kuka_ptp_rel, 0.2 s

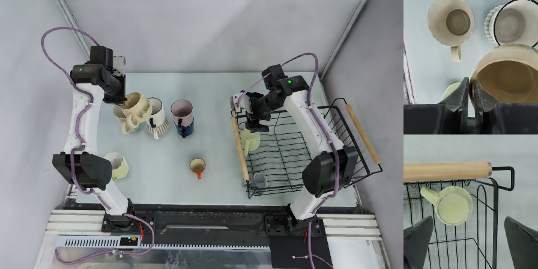R joints 17 97 98 -73 -30 -79, 334 -146 214, 12 56 -82, 97 12 22, 84. L joints 0 99 114 -76 -3 1, 368 317 272, 50 3 -86, 2 -100 -3, 4. Camera -174 -3 966, 51 4 -86, 2 -100 -3

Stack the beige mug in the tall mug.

R: PTP_REL {A1 0.28, A2 0.74, A3 -0.06, A4 -0.55, A5 0.79, A6 -0.18}
R: GRIP(84.3)
L: PTP_REL {A1 0.96, A2 0.91, A3 0.06, A4 1.29, A5 -2.42, A6 3.20}
L: GRIP(0.0)
